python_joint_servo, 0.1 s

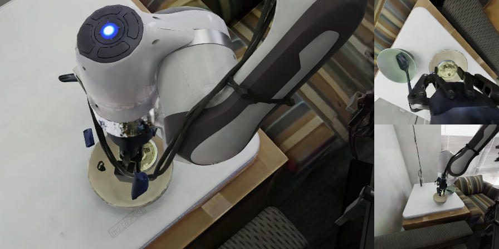R joints -5 37 21 -113 -21 146 20, 588 168 113, 0 0 -100, -14 99 0, 65. Camera 426 421 872, 12 -39 -91, -95 -30 0
arm.servo_j([-0.086, 0.638, 0.365, -1.964, -0.359, 2.545, 0.349])
arm.gripper.move(0.065)

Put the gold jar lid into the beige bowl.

arm.servo_j([-0.073, 0.657, 0.362, -1.934, -0.361, 2.531, 0.354])
arm.gripper.move(0.024)
